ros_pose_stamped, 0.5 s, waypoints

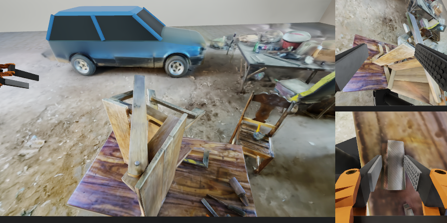R 248 -183 17, 24 51 -83, 91 -42 0, 38. L 528 500 786, 59 -48 -65, -16 -85 49, 72. Base. Camera 53 1 1061, 75 0 -66, 0 -100 0
right_pose: {position: {x: 0.2482, y: -0.1825, z: 0.0169}, orientation: {x: -0.807, y: -0.513, z: -0.247, w: 0.156}}
right_gripper: {position: 0.0381}
left_pose: {position: {x: 0.5279, y: 0.4996, z: 0.7855}, orientation: {x: 0.908, y: 0.008, z: 0.320, w: 0.270}}
left_gripper: {position: 0.0724}
base: {forward: 0.0000, left: 0.0000, turn_left: 0.000}

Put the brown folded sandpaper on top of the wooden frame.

right_pose: {position: {x: 0.2482, y: -0.1824, z: 0.0171}, orientation: {x: -0.806, y: -0.514, z: -0.248, w: 0.156}}
right_gripper: {position: 0.0000}
left_pose: {position: {x: 0.5279, y: 0.4997, z: 0.7858}, orientation: {x: 0.908, y: 0.008, z: 0.321, w: 0.269}}
base: {forward: -0.0002, left: -0.0001, turn_left: -0.001}
